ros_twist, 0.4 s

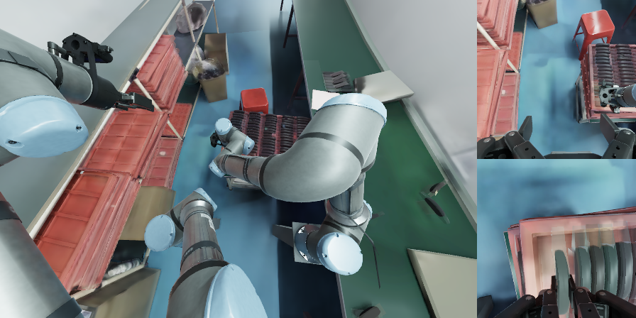R 474 126 209, 11 -1 -99, 99 -10 11, 17. L 376 372 679, 47 1 -88, 0 -100 -2, 88. Camera 76 4 1009, 39 8 -92, 9 -99 -5

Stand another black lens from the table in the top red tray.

right_twist: {linear: {x: 0.000, y: -0.001, z: -0.001}, angular: {x: 0.00, y: 0.00, z: 0.00}}
right_gripper: {position: 0.032}
left_twist: {linear: {x: 0.000, y: 0.000, z: 0.000}, angular: {x: 0.00, y: 0.00, z: 0.00}}
left_gripper: {position: 0.088}
